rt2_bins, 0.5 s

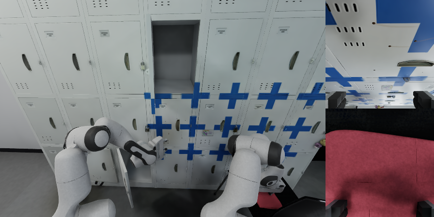R 369 -710 18, -1 2 -100, 1 -100 -2, 76. L 561 -19 267, 66 -75 1, 0 1 100, 78. Camera -294 -50 1015, 89 5 -45, 5 -100 -1

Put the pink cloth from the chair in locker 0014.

0 128 128 128 128 128 128 1 127 128 128 128 128 128 0
